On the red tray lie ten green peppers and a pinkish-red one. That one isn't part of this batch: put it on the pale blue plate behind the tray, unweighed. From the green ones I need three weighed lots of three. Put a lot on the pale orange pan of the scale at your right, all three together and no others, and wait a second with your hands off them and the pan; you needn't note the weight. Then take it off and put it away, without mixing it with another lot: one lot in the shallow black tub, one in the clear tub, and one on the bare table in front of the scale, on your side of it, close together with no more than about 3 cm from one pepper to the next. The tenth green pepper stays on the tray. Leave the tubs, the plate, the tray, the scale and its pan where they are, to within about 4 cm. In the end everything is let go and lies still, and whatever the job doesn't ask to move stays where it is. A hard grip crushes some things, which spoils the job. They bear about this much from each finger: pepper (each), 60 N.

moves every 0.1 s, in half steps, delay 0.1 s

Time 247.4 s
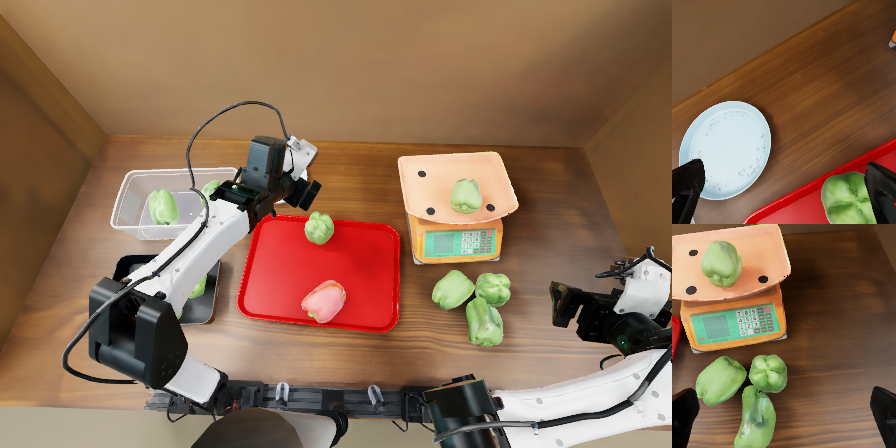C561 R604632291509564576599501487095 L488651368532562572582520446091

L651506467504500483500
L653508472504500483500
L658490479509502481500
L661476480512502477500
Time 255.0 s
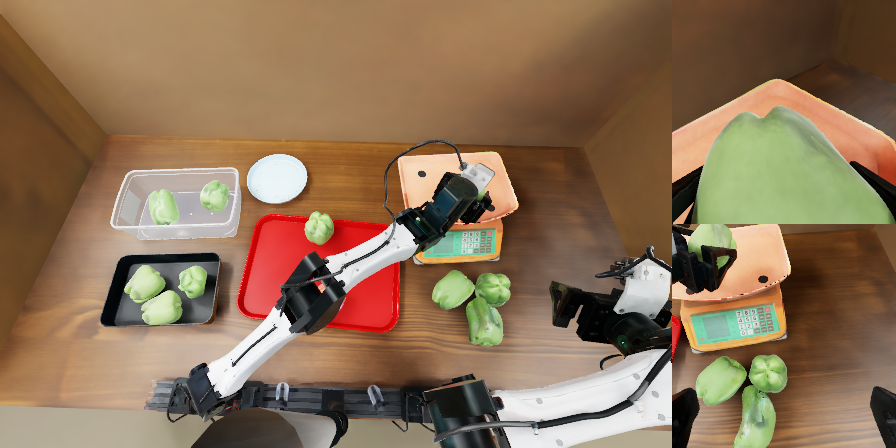C561 R604632291509564576599501487095 L583654365565527571574502432071

L421424508506484498500
L410460514502482504500
L380478520498480510500
L356474524498476510500
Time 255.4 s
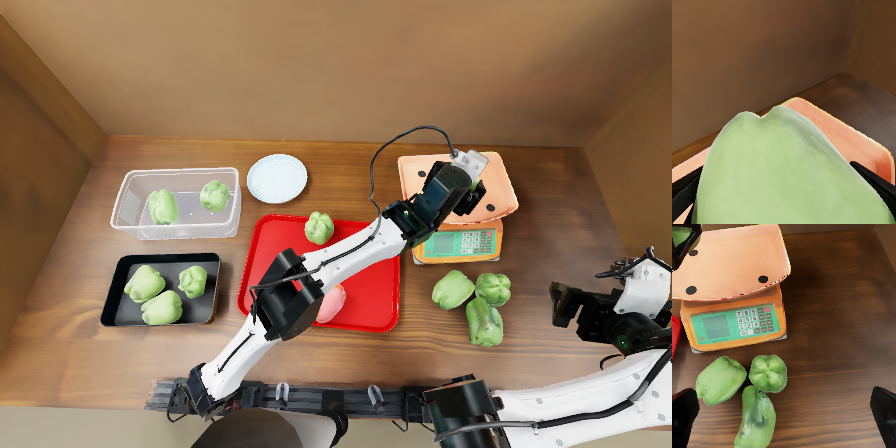C561 R604632291509564576599501487095 L570648364559531574577504437071

L333462521498474510500
L321454519498474510500
L318458516496474510500
L319470514495474513500
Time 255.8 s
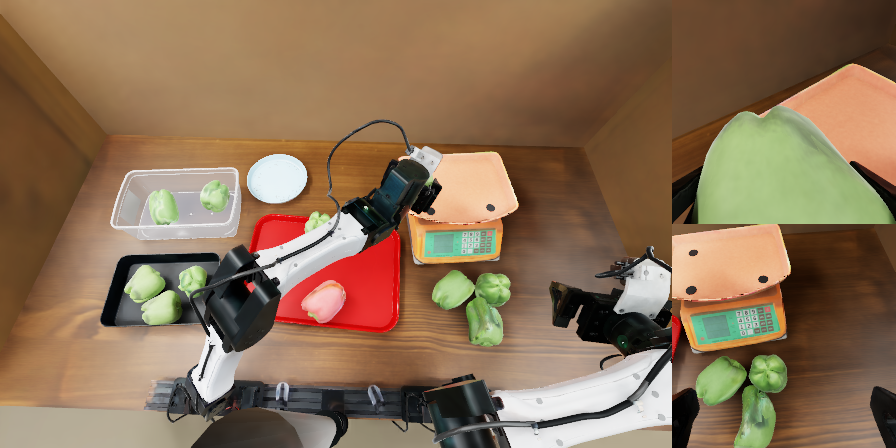C561 R604632291509564576599501487095 L541646366546540579584509446071

L321482513495476513500
L323490512493478514500
L325492511490480513500
L328490510490482513500
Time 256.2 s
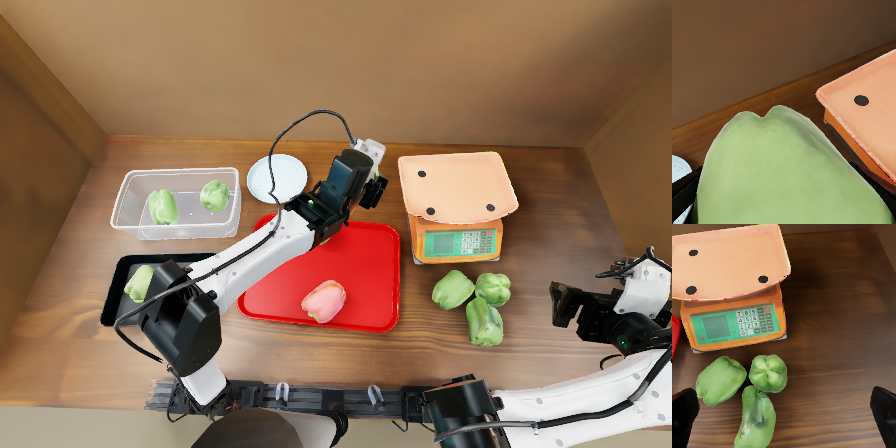C561 R604632291509564576599501487095 L510645366531550581590514458071

L334488507492484512500
L336490507492486512500
L337492506490488513500
L337496506488488514500
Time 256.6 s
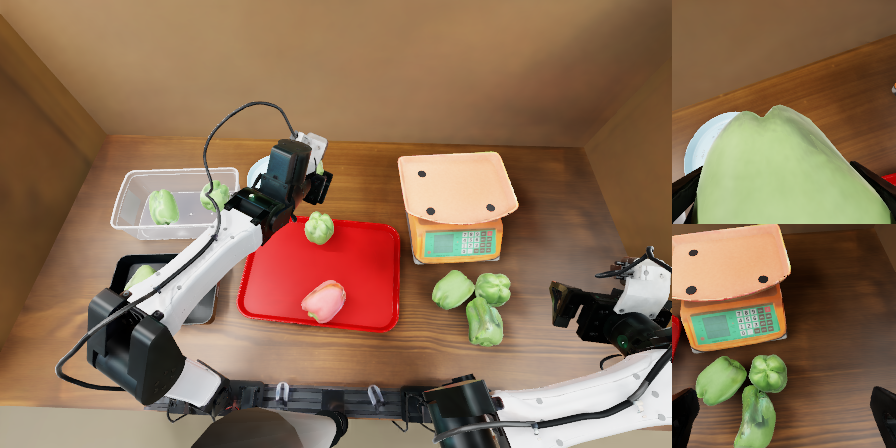C561 R604632291509564576599501487095 L479644367516557580593519468071

L337496506486490513500
L340498507486490513500
L341494509486492513500
L344480512488492514500
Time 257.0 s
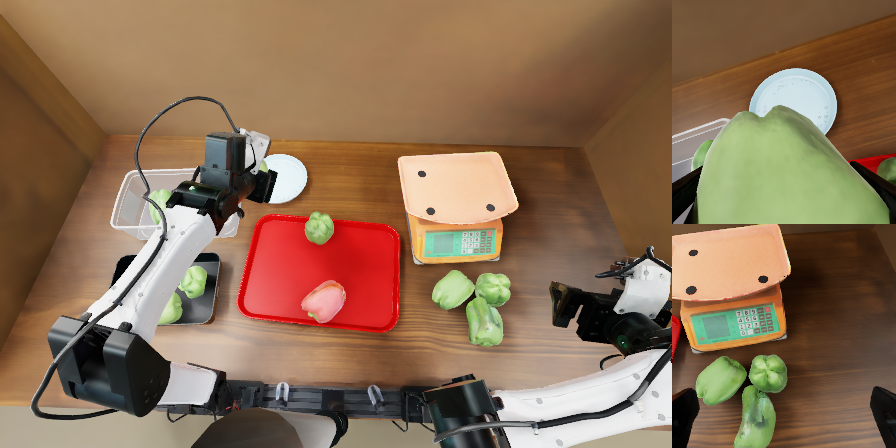C561 R604632291509564576599501487095 L449648365502569573594523476071

L343470519488494512500
L342470526488494512500
L349518529475494508500
L359564527463496505500
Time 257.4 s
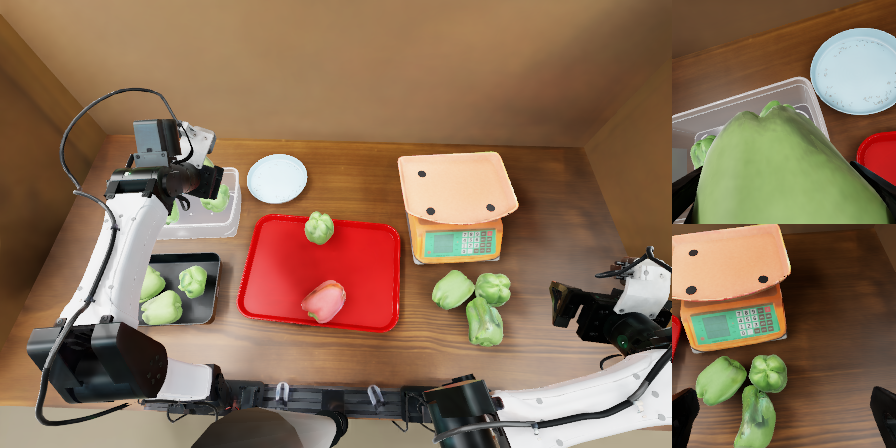C561 R604632291509564576599501487095 L420644364491576564595526482071

L392614526453496496500
L418640528450496489500
L453654528449496482500
L471658530450494480500
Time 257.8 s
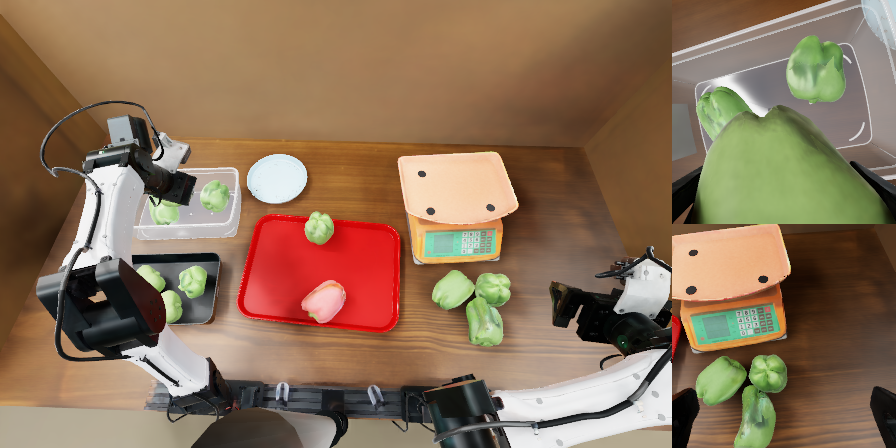C561 R604632291509564576599501487095 L405666364492593535597516480071

L483640527460494482500
L486620523470494485500
L485592517480494489500
L485576515485494491500
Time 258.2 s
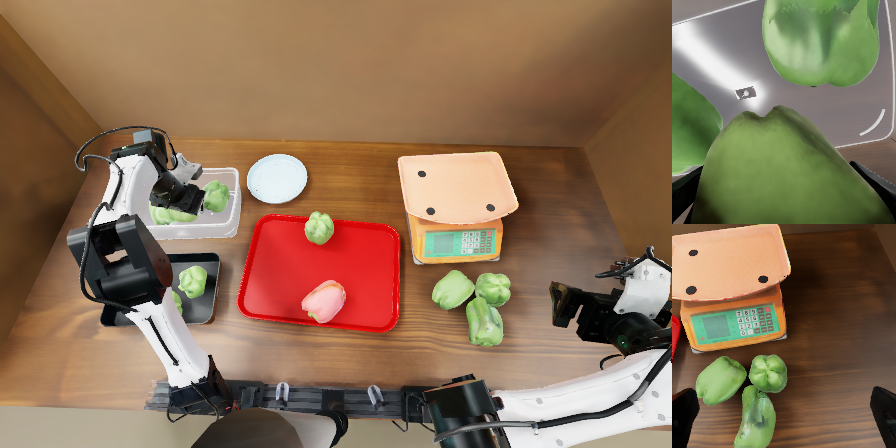C561 R604632291509564576599501487095 L403686366498599515597505478071

L488568507486494493500
L491564504488496492500
L493554503489496494500
L492550501491496493500
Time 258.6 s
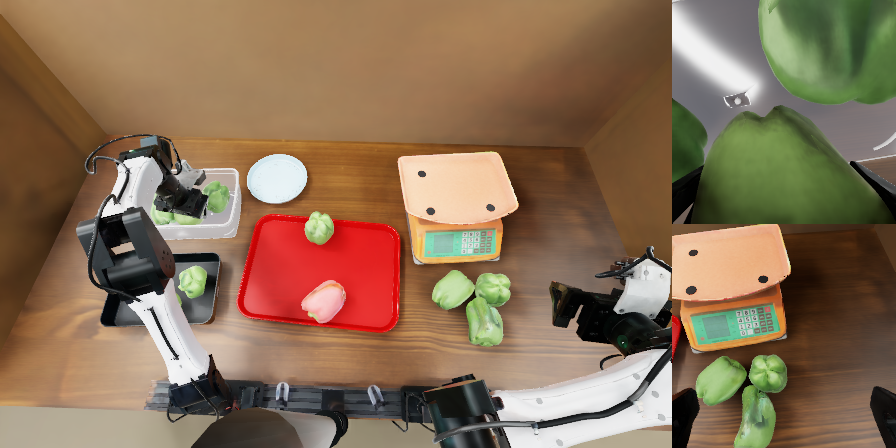C561 R604632291509564576599501487095 L403693366500599510598502478071

L492542501491496495500
L492534501493496494500
L493532503494496496500
L493532503494496496500
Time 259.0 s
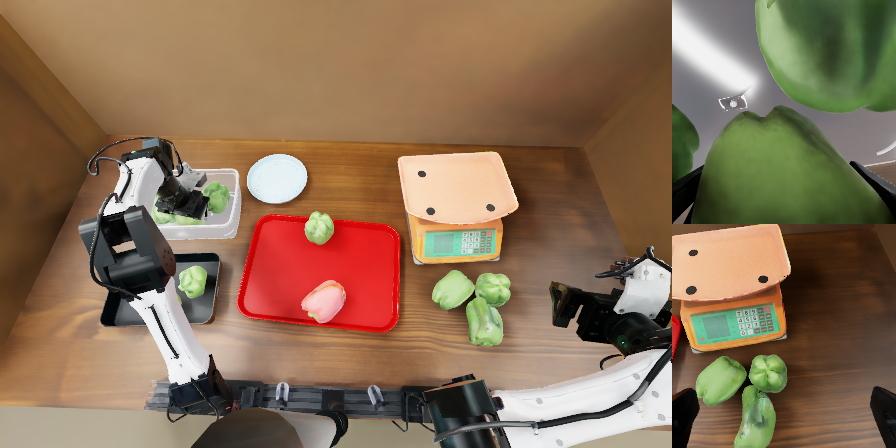C561 R604632291509564576599501487095 L403694366501600509598501479071

L493532503494496496500
L493532503494496496500
L494528502494496496500
L499514503
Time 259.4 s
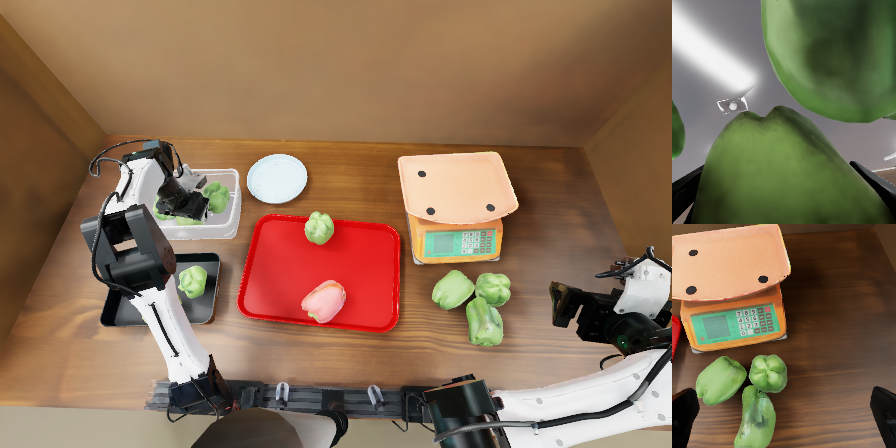C561 R604632291509564576599501487095 L402698366502600506598500480071

hold
L502496504
L502496504
L501496502
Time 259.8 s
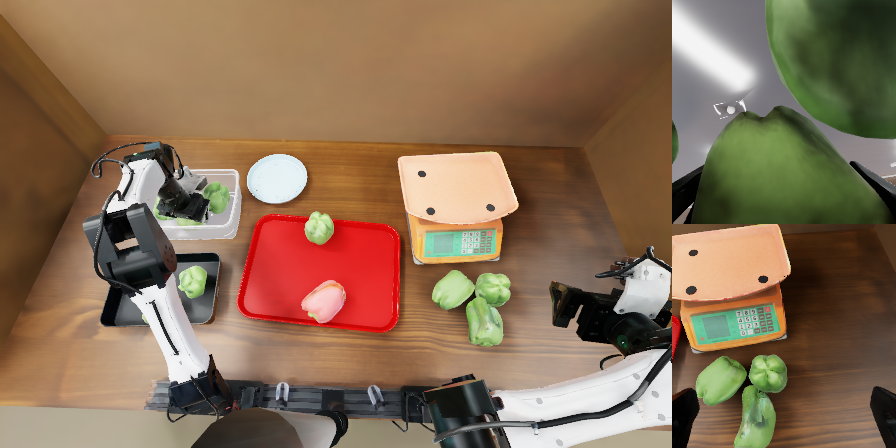C561 R604632291509564576599501487095 L402698366502600505598499480071

hold
hold
L501498502502500499522
L501498502502500499522
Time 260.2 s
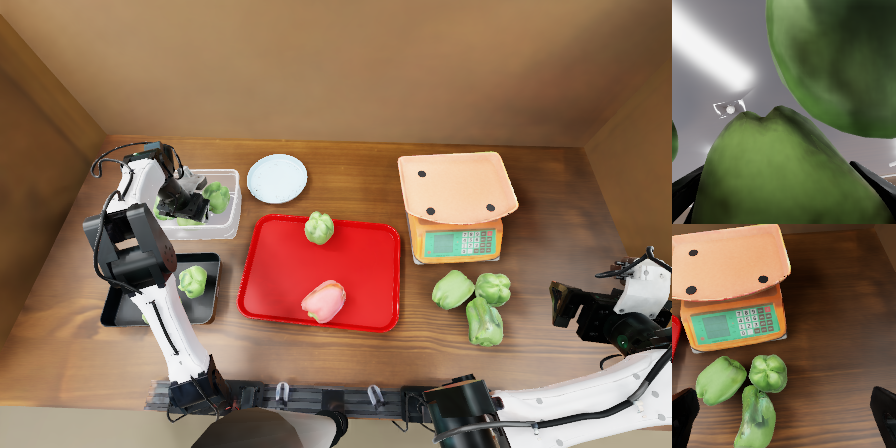C561 R604632291509564576599501487095 L402698366502600506598499480079

L500498500502500499513
hold
hold
hold
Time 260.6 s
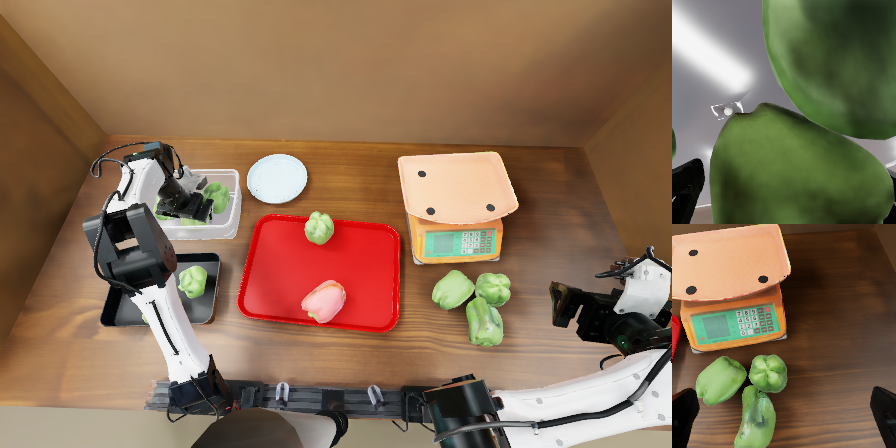C561 R604632291509564576599501487095 L402698366503600506598498480092

L501476493506500504500
L503454488510500504500
L506414484518500507500
L506376489528500510500
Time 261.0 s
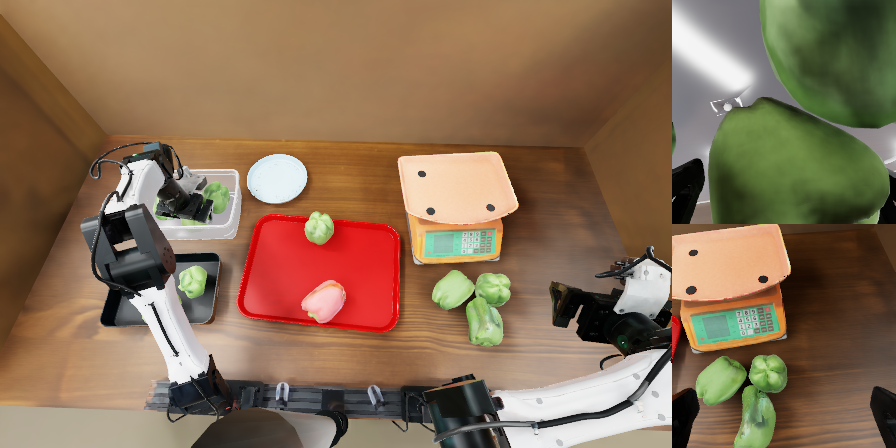C561 R604632291509564576599501487095 L403695365502600509598499480092

L511342491540506513500
L518330486546514515500
L547344463546522515500
L574364445542528513500
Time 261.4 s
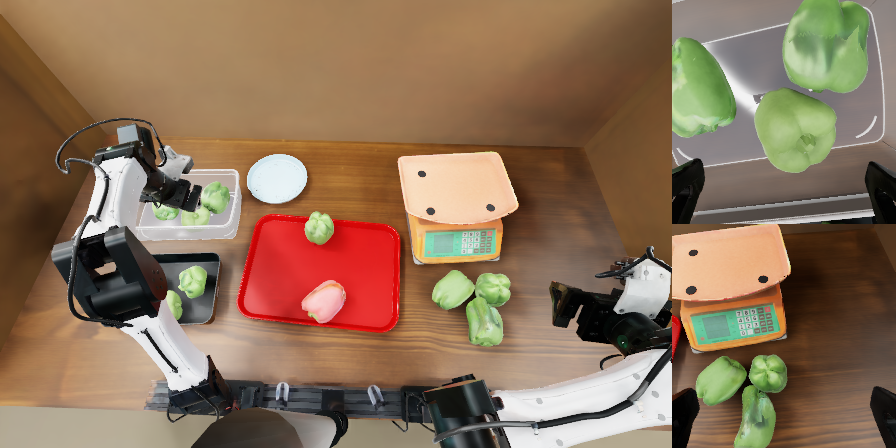C561 R604632291509564576599501487095 L403667364495594535597513480092

L606414418529532507500
L633454404522536501500
L644496393511536495500
L644516389506536493500
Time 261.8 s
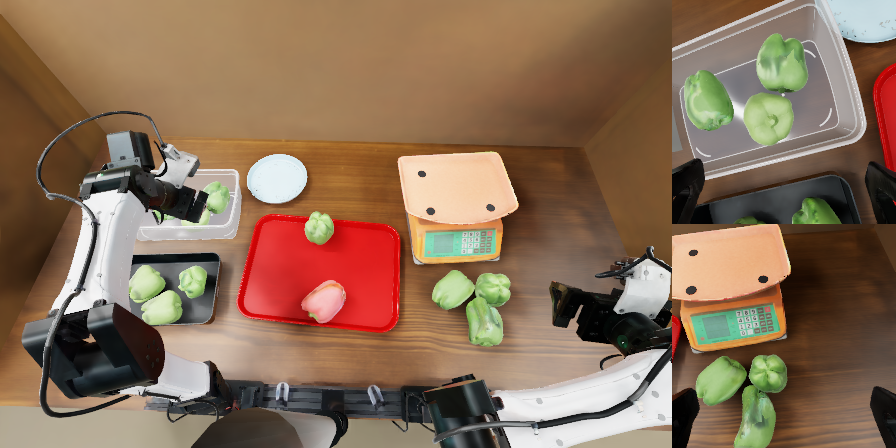C561 R604632291509564576599501487095 L421655349499587550593519468092

L643524392504534490500
L640526391505532487500
L639526391504530483500
L637528388501528482500
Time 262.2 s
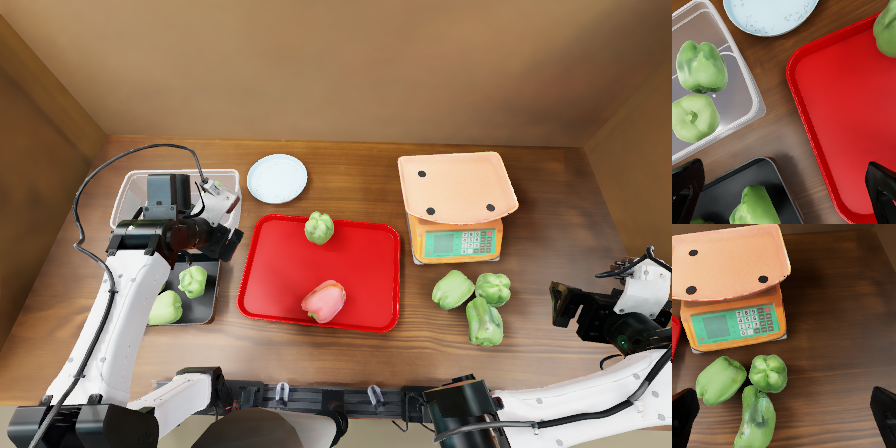C561 R604632291509564576599501487095 L444657331514584552585517451092

L633538387496526480500
L627546385492524482500
L614566391486520487500
L604584397482518493500
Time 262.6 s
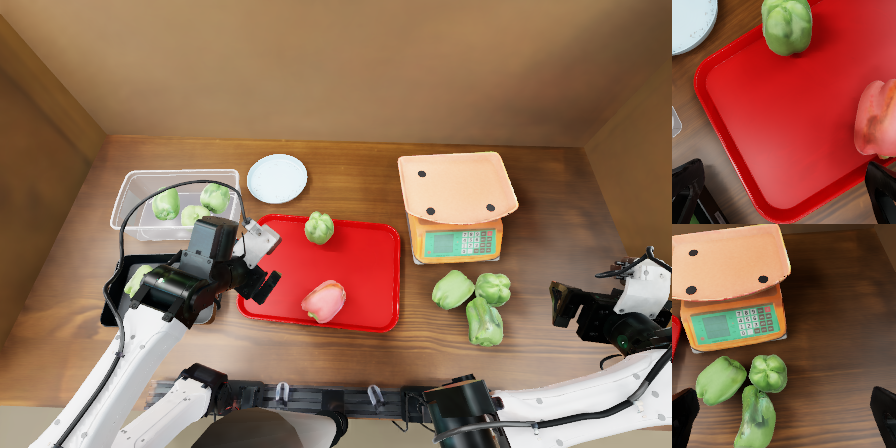C561 R604632291509564576599501487095 L468662312534582546574507433092

L578594417480510500500
L558598432481508506500
L541584454484504509500
L535578465487504510500
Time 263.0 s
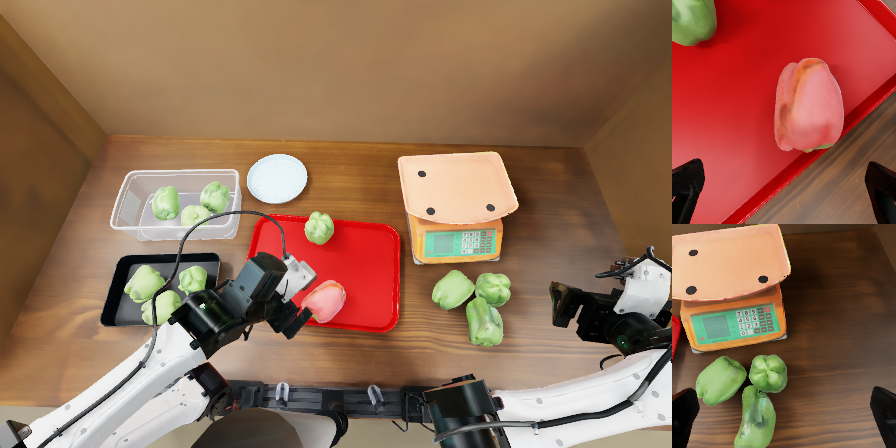C561 R604632291509564576599501487095 L482675300539585534567500425092

L517554480492500508500
L501536487495498509500
L492522492499496507500
L492520492499498507500
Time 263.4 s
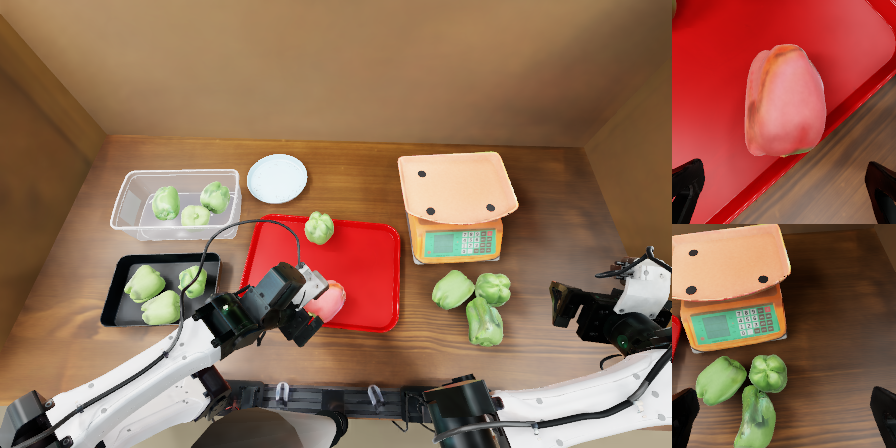C561 R604632291509564576599501487095 L485679298539587532567498425092

L492518492500500506500
L492518492500500506500
L494516496500500506500
L497508499
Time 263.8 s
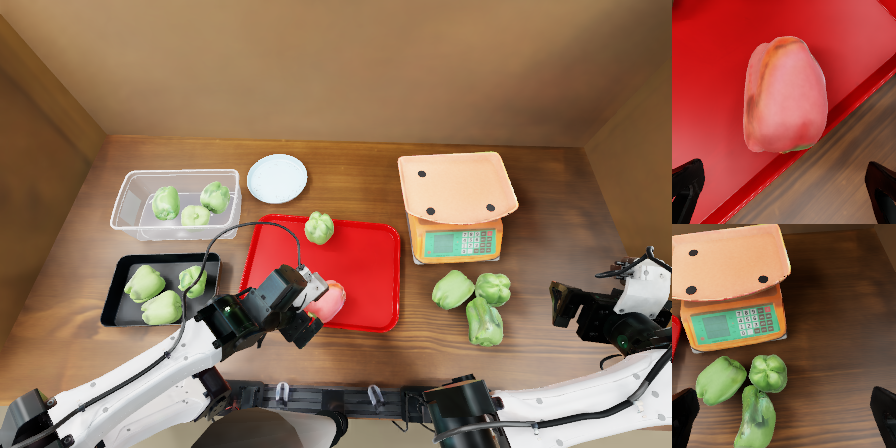C561 R604632291509564576599501487095 L484681297537587532567499426092

L500504500
hold
hold
hold
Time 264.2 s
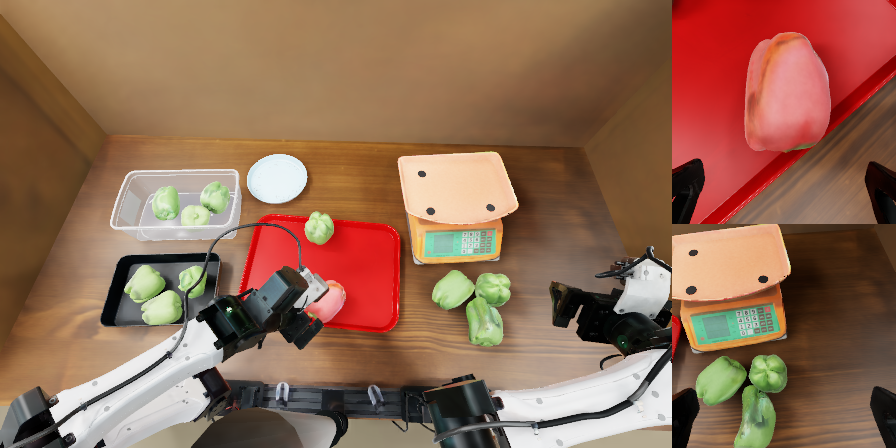C561 R604632291509564576599501487095 L484681297536588532567500426092

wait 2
L509516505
L515532511
L520552516
L523560518
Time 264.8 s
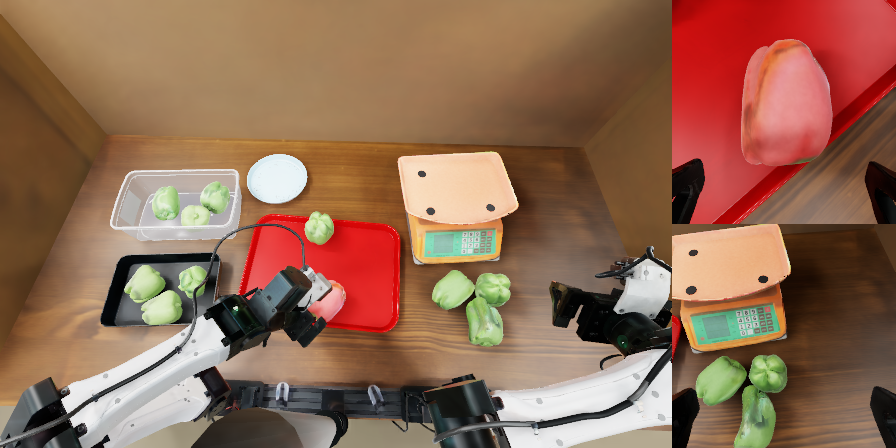C561 R604632291509564576599501487095 L487685300537587533567500426092

L523564518
L520566516
L518558516
L521552519
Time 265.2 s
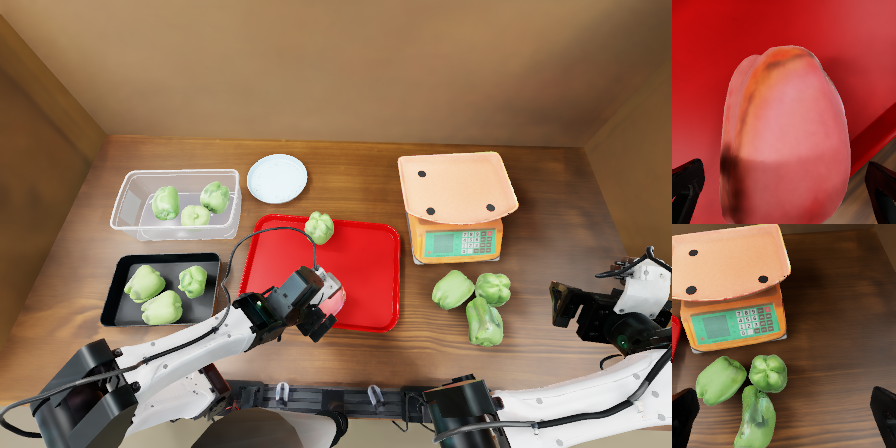C561 R604632291509564576599501487095 L491696303537587533567500426092

L519540520
L518532516
L512514512
L508502509
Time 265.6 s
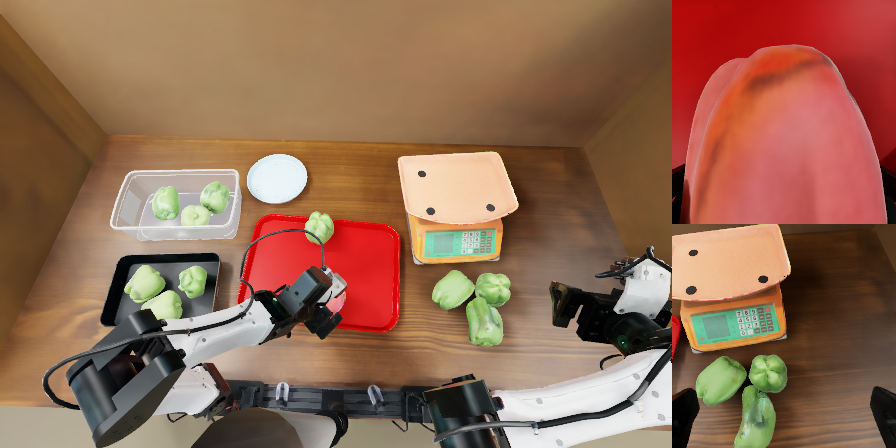C561 R604632291509564576599501487095 L493703305535588531567500426092

L508492509
L508490509
L508490508501500497494
L508490508501500497494
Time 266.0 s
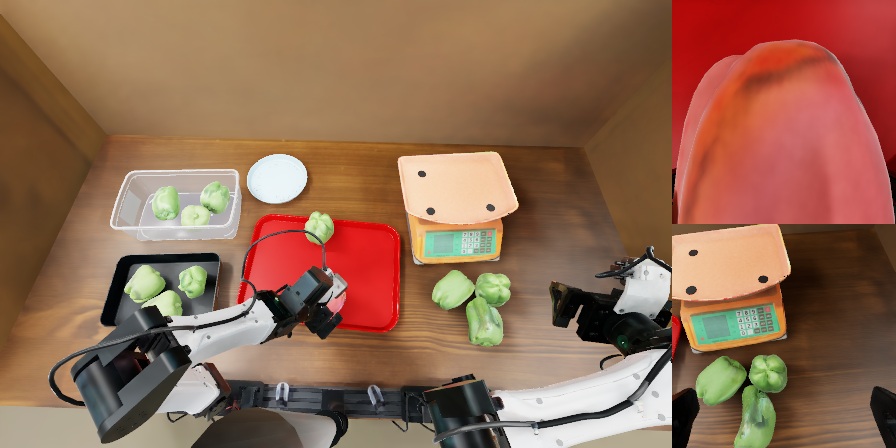C561 R604632291510564576599501487095 L494703305535588531567500426090

L508492508501500497488
L508492508501500497488
L508492508501500497488
L506492508502500499488
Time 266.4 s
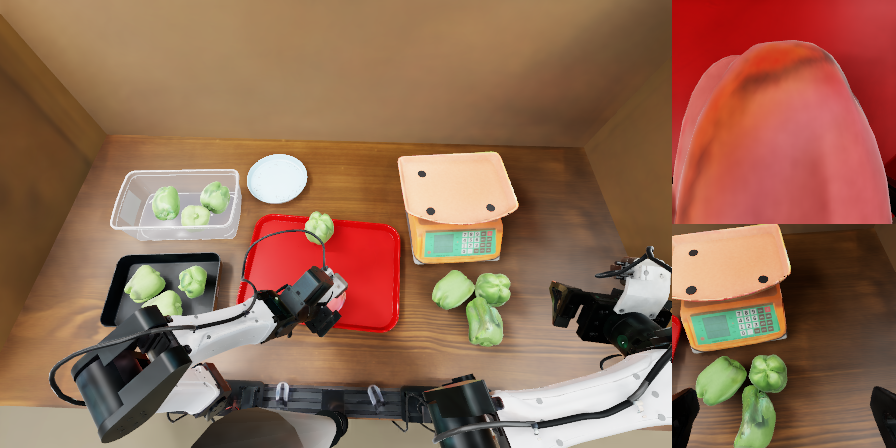C561 R604632291510564576599501487095 L494703306535588531567500426079

L505492507502500499494
L504492505501500497494
L505476507505500496494
L505458507508502492504
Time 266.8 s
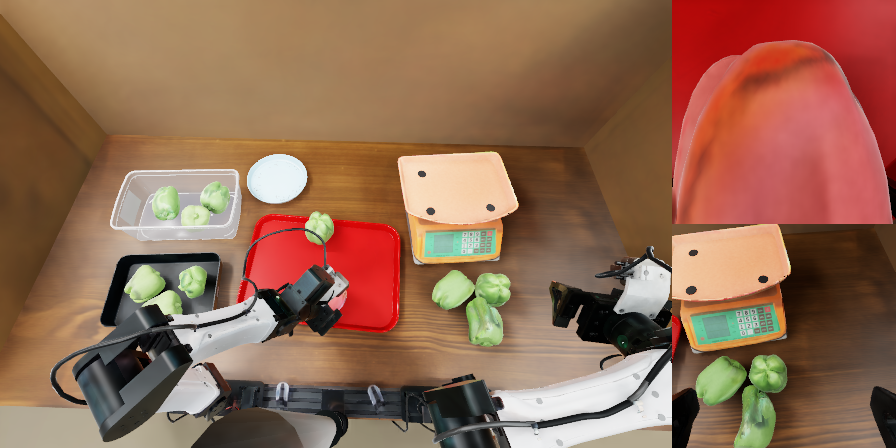C561 R604632291510564576599501487095 L494703306535588531567500426078

L509426511513502486500
L515396520521502478500
L507364532526500474500
L495344539529496470500
